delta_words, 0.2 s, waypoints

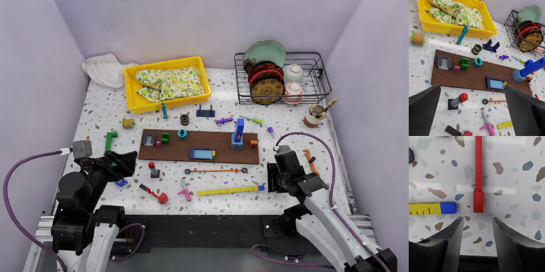R 269 920 308, -3 88 47, 100 0 6, 38. L -248 709 327, 19 19 96, 88 -47 -8, 85. Camera 966, 0 87 49, 100 -1 0

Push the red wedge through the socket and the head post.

R left 4 down 16 away 20 tipaway 3 tipleft 1 open 1 L right 0 tipaway 0
